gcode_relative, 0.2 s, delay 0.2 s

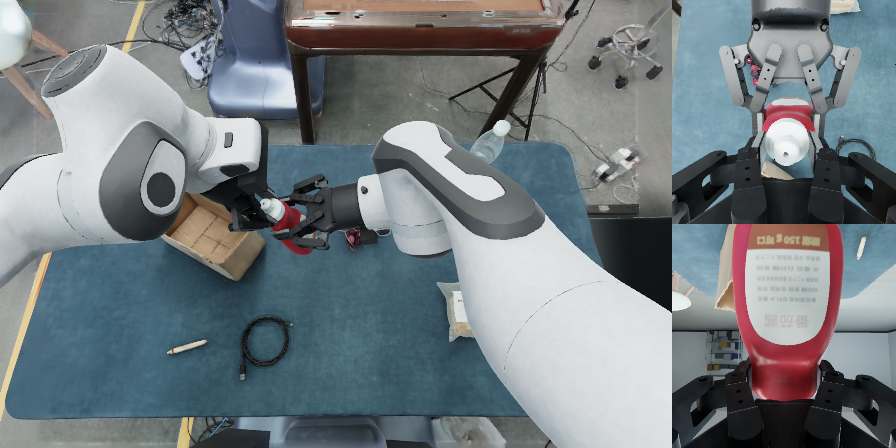R 503 96 294, -8 93 -35, -100 -9 -1, 49. L 502 113 339, 5 -35 -94, -99 -10 -2, 37. Camera 252 -17 883, 39 2 -92, 6 -100 0

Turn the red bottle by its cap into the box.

T1 G91 G1 X-0.9 Y5.6 Z3.3 A4.4 B0.6 C0.1 S9.0
T2 G91 G1 X-0.1 Y1.5 Z3.8 A4.2 B0.6 C0.1 S0.0
